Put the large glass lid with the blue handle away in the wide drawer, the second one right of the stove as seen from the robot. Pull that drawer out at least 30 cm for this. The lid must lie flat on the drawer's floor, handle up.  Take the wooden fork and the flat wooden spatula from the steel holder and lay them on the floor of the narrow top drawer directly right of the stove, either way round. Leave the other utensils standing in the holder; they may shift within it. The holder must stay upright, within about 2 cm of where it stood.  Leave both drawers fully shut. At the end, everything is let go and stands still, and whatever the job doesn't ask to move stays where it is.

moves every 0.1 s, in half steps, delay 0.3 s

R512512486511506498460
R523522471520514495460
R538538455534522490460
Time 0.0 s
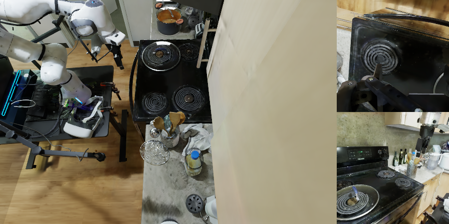C564 R425710428511599491478511597087e300622416

R548548443542526489460
R553552436546528488469
R554554432549528488478
R557554432547530487488
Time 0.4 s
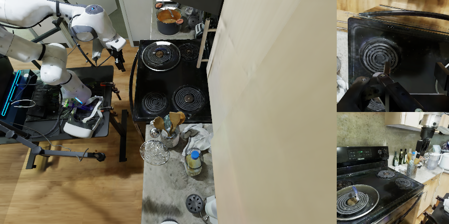C564 R428712424513599500485502599061e301622415

R556554430545530487500
R554556432540532488500
R551556435537534488500
R547558433533540489500
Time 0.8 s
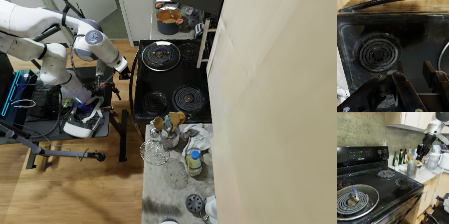C564 R435719414520595522501478597034e308619411

R544560430529542490500
R539562427522546491500
R535564425517548492500
R528564423513550496500
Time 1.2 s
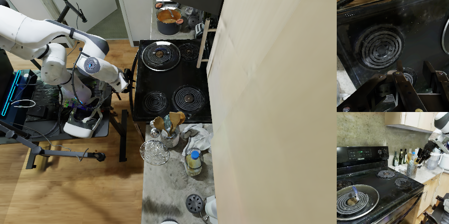C564 R441727404531588536517458589034e317617407

R522566423510552496500
R518566422507554499500
R515564421504554499500
R512564421501554501500
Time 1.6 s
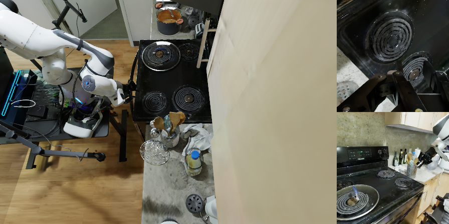C564 R445736393543583536538447576034e326616404

R512562418500554503500
R511562417497554506500
R511562414495554507500
R508562414492552510500
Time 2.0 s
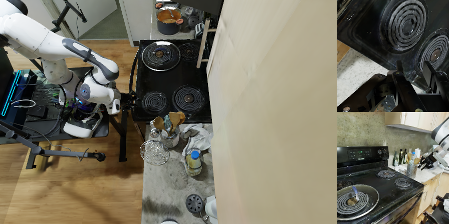C564 R445746383553580527557443559034e336616403

R507562413491552511500
R507558418491548511500
R505554425490544509500
R505556425491546508500
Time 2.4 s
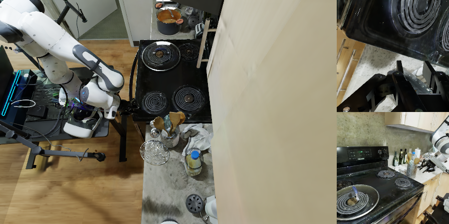C564 R445754373557581513573443539034e350617409

R504560424491550508500
R504564418491550508500
R501568412494552508500
R500572408494552505500
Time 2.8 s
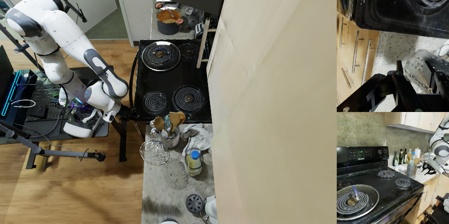C564 R444761363555584497582447519034e365620417

R499574404496552504500
R500574402496546501500
R500572402497542497500
R500572402497540494500
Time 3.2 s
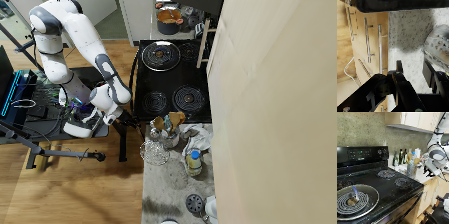C564 R443769352550585482586449499034e379628423

R500568402498536491500
R500568402498532491500
R502566404498528489500
R502564404498522486500
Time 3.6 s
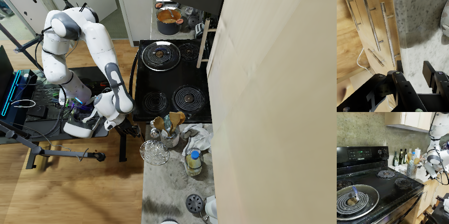C564 R441778339545584471584449482034e393639426

R502562404498518483500
R500560402497514481500
R500556402497508479500
R500554402494502476500
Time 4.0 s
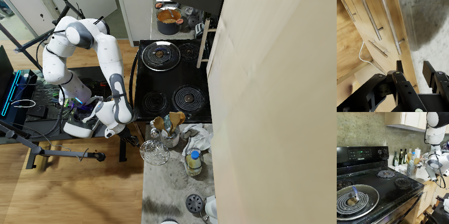C564 R440787326545581464578444472034e402650423

R500552402494498476500
R499548401491492473500
R501546400490486471500
R500542402489482470500
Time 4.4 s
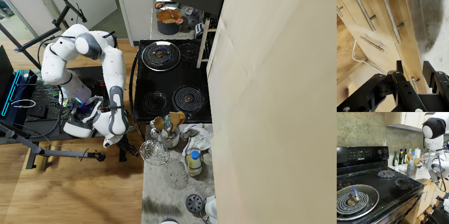C564 R438794313552576461570436469034e408660416

R499540401487480468500
R499540401486478467500e481570366
R502540401488478465500e467574357
R502538398486478464500
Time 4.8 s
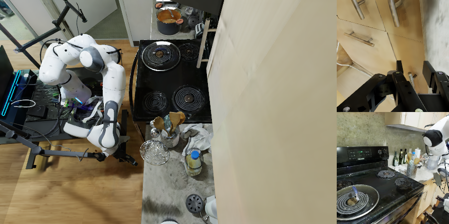C564 R437799301563568462563427474034e411670406

R503534400486476464500
R504534410487476468500e438582370
R506532432491480476500e440568392
R510530445492482480500
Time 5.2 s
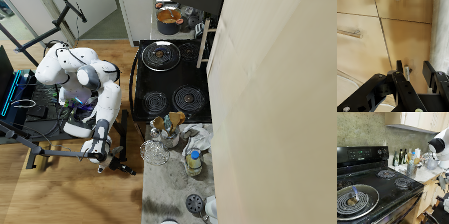C564 R435805286578553466551415485034e407681386

R512518454494482481500
R515514462494484484500
R513514469495484486500
R511512476495486488500e453528448
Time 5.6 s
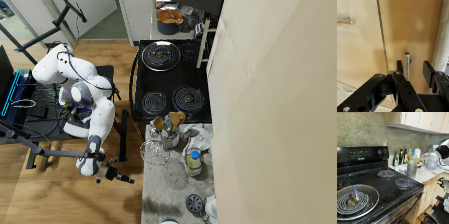C564 R434809275586541470541409492034e400691371

R508510479496488490500e453520451
R505506479495490488500
R503500476495490488500
R504500478495490488500
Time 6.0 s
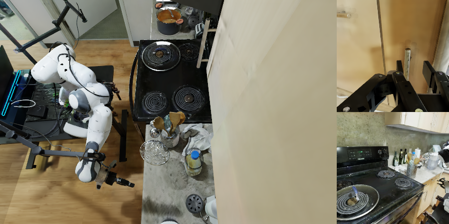C564 R435812271590536474536407495034e396697365

R505502487498490491500
R507502493497492494500
R507500499499494496500e477502480
R507498502499494496500e481496482
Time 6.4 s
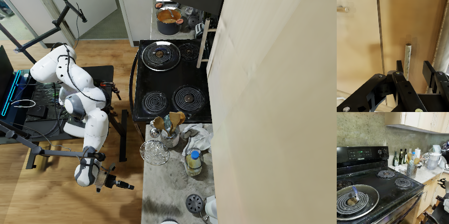C564 R434812268592532476532405497034e391700361

R506494500499496496500
R503492497
R503490497
R501490499
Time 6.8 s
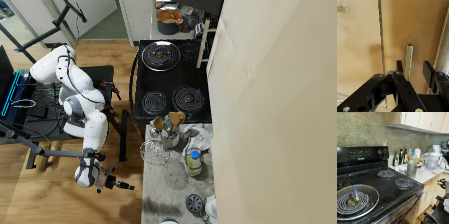C564 R435813268592531477532405498034e390702360

R503490500
R503492503
R503494503
R501496504
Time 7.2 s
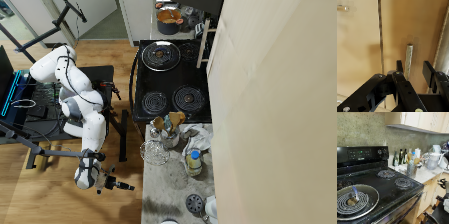C564 R435813267593530478531405499034e388702358

R497498503
R496500504
R494500503
R496500504
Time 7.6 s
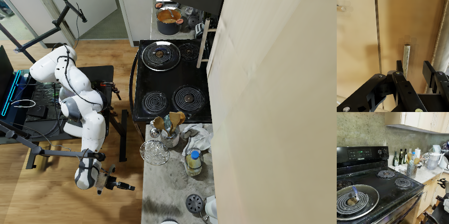C564 R436812267593529478530405499034e388701358

hold
hold
hold
hold
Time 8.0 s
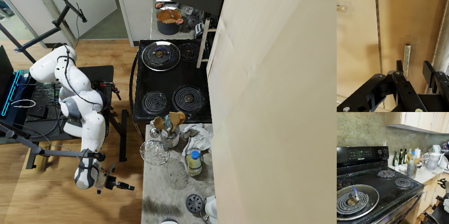C564 R435812267593529478530405499034e388701358

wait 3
R530510494
R557518489
R580526481
R593536472
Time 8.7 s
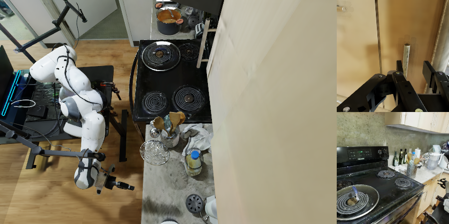C564 R435812267593529478530405499034e388700358

R596546466e485564495
R577548468e479562492
R552544471
R528538472
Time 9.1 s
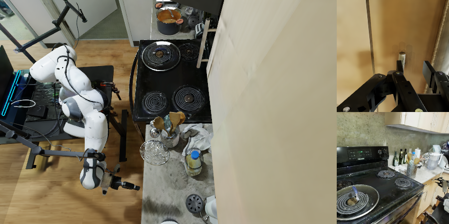C564 R445812267593529479529404501034e389701359

R500500500500500500500
hold
hold
hold
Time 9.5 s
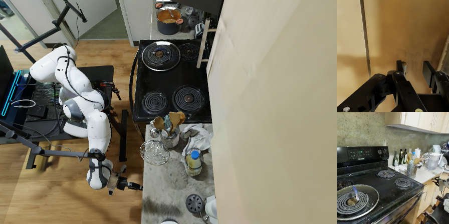C564 R453814266593529479530405501035e389704359

hold
hold
hold
hold
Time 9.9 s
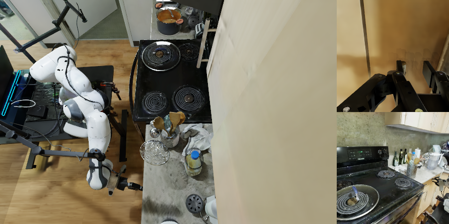C564 R452814266593529479530405501035e389704359

hold
hold
hold
hold
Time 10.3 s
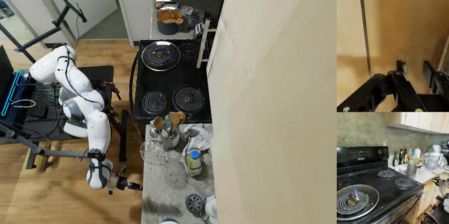C564 R452814266593529479530405501035e389704359

R495506491
R489514485503502500500
R489514485
R491520481
R497524479
R498524480e474528483
R507526480e474532483
R512526481
R517526480
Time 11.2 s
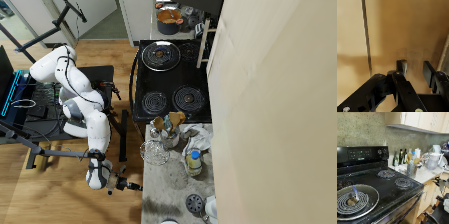C564 R452814266593529478530405501035e388704359

R519528480
R518530481
R514528482
R509524483e477530486
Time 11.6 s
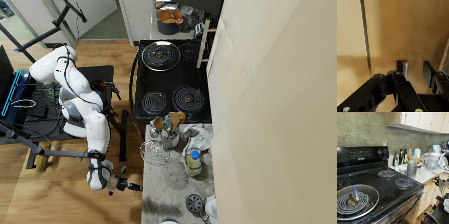C564 R453814265593529478530404500035e387705358

R504524483e477526486
R501522483
R498518480
R498518483
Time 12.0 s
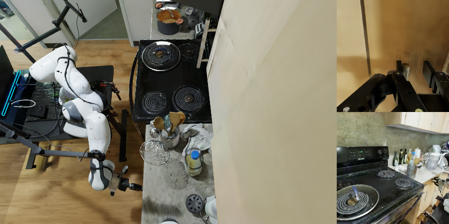C564 R455815265593529479530405501035e387706358

R504514486
R508508490
R510502493
R510498496
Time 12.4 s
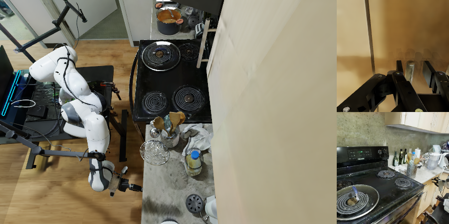C564 R454817264593530478531405500035e385707356

R507496499
R503496500
hold
hold
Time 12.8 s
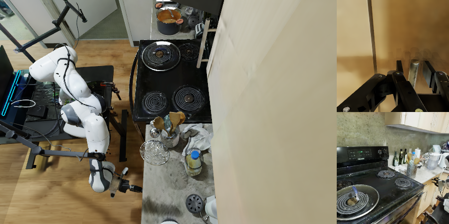C564 R455818263593530478530405500035e384709356

hold
hold
hold
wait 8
R501496501500500500465
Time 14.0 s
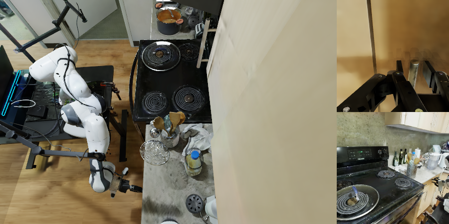C564 R455818263593530478530405499035e384709356

R501496501500500500465
R501496501500500500468
R501496501500500500477
R501498501500500500486
R500498503500500500487
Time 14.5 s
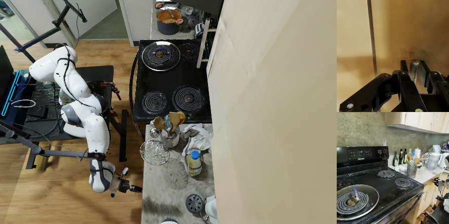C564 R455818263593530478530405499018e384709356

R501498501500500500487
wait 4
R470500503498504504490
R440500503497506508490
R415500502495508513490
R397500502494510514490
R385500502491510514490e489440485
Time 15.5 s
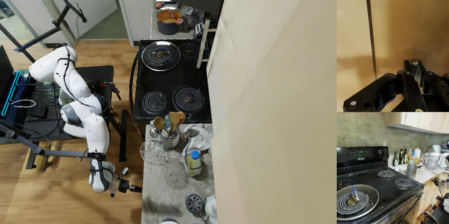C564 R454818263593530478531405499013e384708356

R380500501491510514490e485442484
R380500501491510514490
R378500503491510514490
R380500501491510514490
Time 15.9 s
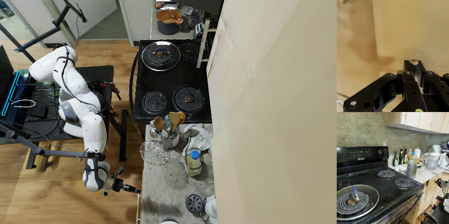C564 R442818262589536473537407499013e385702356

R381500503489508512490
R382500501489508512490
R384500503489508512490
R385500502489508512490
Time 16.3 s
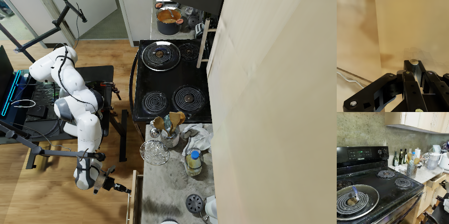C564 R427818262585542468544410499013e384695355

R385500502488508514490
R387500503488508514490e470472482
R387500503488508514490e467474481
R387500503488508514490
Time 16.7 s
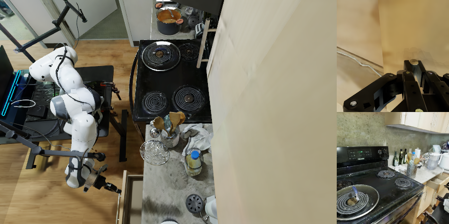C564 R411818262580547463550414499013e383691354

R385500502488508514490
R385500502489508515490
R385500502489508515490
R387500503489508515490
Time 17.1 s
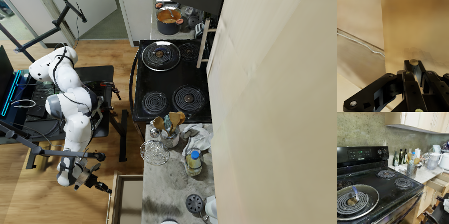C564 R396818262575551457556417499012e380688352

R387500503489508515490
R388500502488510516490
R394500502488508514490
R413500503488508511490e470490484
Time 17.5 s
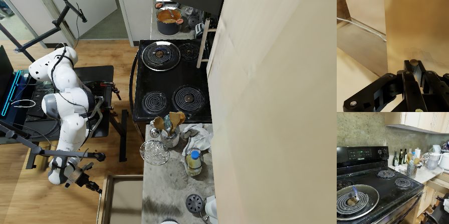C564 R381818262569555453562421499012e378686351

R426502502490506509490
R435502503491504508490
R443502503491504508490
R448502502493504507490
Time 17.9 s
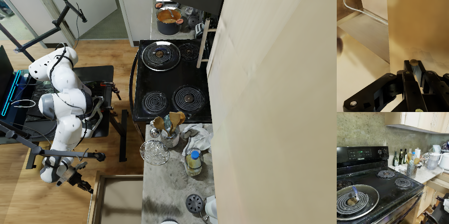C564 R369818262564558449566425498012e376685350

R453502502493504507490
R456502502493502507490
R456502502493502507490
R462502502493502507490
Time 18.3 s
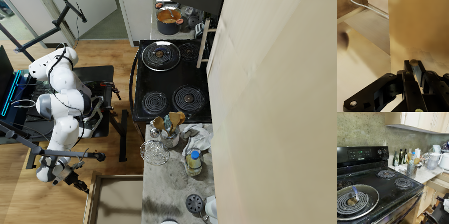C564 R363818262561558447568427498012e374685349

R462502502494502505490
R459502502494502505490
R462502502494502505490
R464502503494500503490
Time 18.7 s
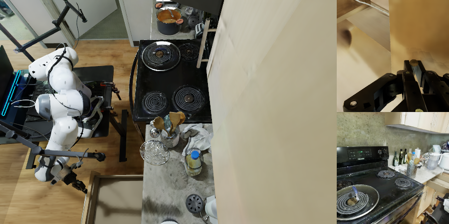C564 R360818262560559446569427498012e373685348

R469502501494500503490
R473502503494500503515
R476502503494500503515
R477502502494500503515
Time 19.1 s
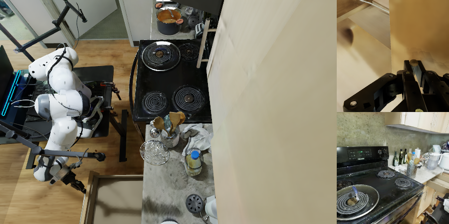C564 R358818262559559445569428498012e372685348

R485498495493498501507
R494496484493498501500
R495498483
R498500483
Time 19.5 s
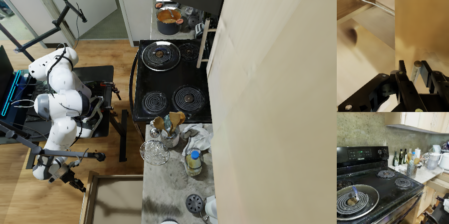C564 R355819264558560445570429497027e372685348

R499500484
R501502486
R502504490
R504506496
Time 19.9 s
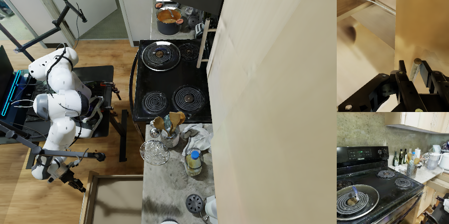C564 R355818264559559445571429499027e371684348

R507508499
R507510502
R504508502
R499508501
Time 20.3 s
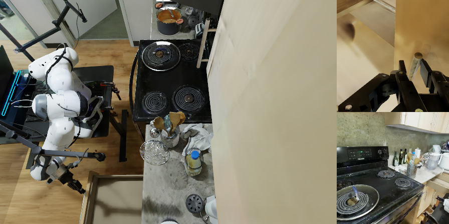C564 R354817262559558444570429500027e370684347

R496506501
R494506500
R497504500
R497504500
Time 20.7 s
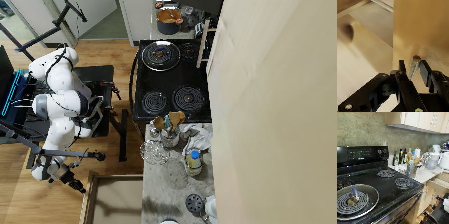C564 R355818262559558444570428500027e371684347

hold
hold
hold
R486494526501498504500
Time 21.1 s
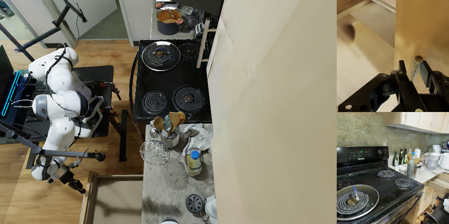C564 R355818262559558444570429500027e371685347

R472488552500498508500
R463484572501496510500
R442490577500494524500
R429498573500490538500
R420508567499486550500
R430506550499484552500
R440504538499482552500
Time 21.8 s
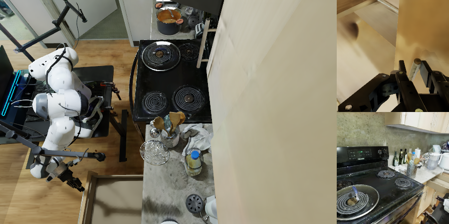C564 R350818266555561444575434502027e372683348

R442506531499482555500
R450500529499482555500
R456492523497484557500e566506546
R498460513499492552500
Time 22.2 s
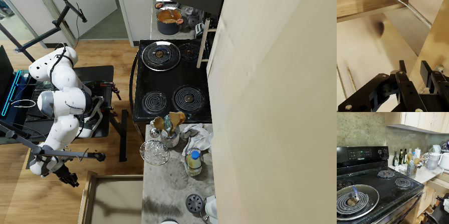C564 R338821273541573446589456508027e377683351

R534432502498498548500
R578404491498506534500
R612384487499512520500
R627372485498516507500
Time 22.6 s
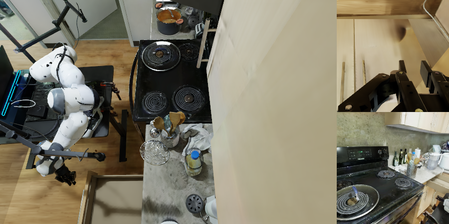C564 R333821275523582448597482514027e385684357

R627368485500518500500
R622370489503518497500
R621372490503518497500
R619382503504514496500
